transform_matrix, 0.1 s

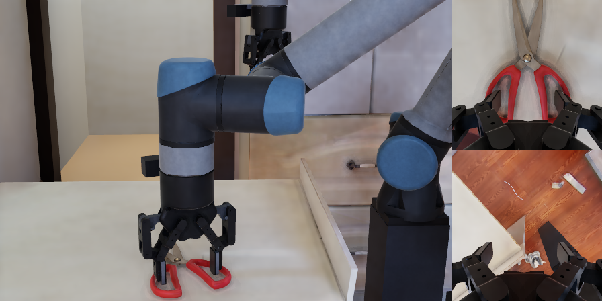R 334 -237 505, 0 -1 -100, -66 -75 0, 85. L 499 267 306, 0 0 -100, -94 -33 0, 71. Camera 476 1057 706, -4 -96 -27, -100 4 0
right matrix: 0.750 -0.661 0.001 0.334 -0.661 -0.750 -0.007 -0.237 0.005 0.005 -1.000 0.505; gripper: 0.085
left matrix: 0.334 -0.943 0.002 0.499 -0.943 -0.334 -0.003 0.267 0.004 -0.001 -1.000 0.306; gripper: 0.071

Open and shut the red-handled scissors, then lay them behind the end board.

left matrix: 0.340 -0.941 0.002 0.499 -0.941 -0.340 -0.003 0.267 0.004 -0.001 -1.000 0.311; gripper: 0.062
